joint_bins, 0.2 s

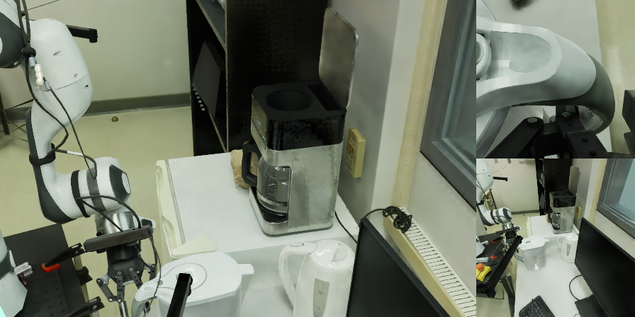R joints 10 8 -20 -163 -87 137 1, 284 -177 46, -3 -71 -70, -96 21 -17, 39. Camera 130 -1089 1005, 34 78 -53, 92 -40 0

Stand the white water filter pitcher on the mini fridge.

128 129 128 129 127 129 129 115
